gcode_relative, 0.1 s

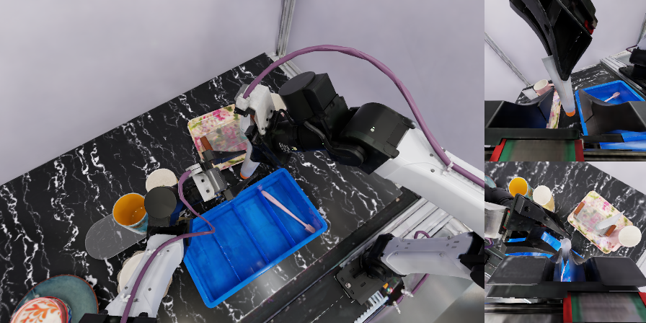R 346 -161 259, 61 43 -67, 52 -85 -7, 13. L 348 -142 221, -14 -98 16, -96 9 -27, 56. Camera 153 2 757, 35 -24 -91, -56 -83 0

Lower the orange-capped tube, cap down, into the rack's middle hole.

T1 G91 G1 X0.1 Y-0.4 Z-0.6 A-0.1 B-0.1 C-0.1 S0.0
T2 G91 G1 X-0.8 Y-0.5 Z1.4 A-0.1 B-0.3 C-0.2 S56.1
